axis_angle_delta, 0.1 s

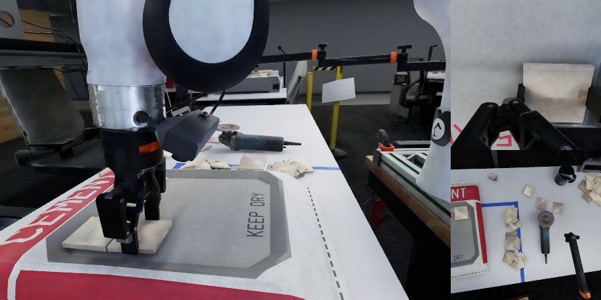R 510 200 82, 8 0 -100, -6 100 -1, 68. Camera 307 488 310, 22 -92 -31, -97 -22 -6

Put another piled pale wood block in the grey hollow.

position: -0.2 -0.1 0.2; rotation: 0.72 0.51 0.47 0.2; gripper: 4.8
